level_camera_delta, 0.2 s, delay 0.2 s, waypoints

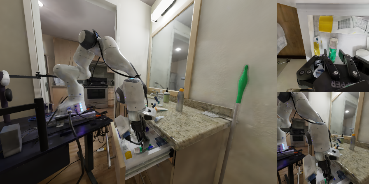R 34 327 360, 17 98 7, -42 1 91, 42. Camera 232, 1 13 99, 100 -5 0

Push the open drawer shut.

R470410500501499502501
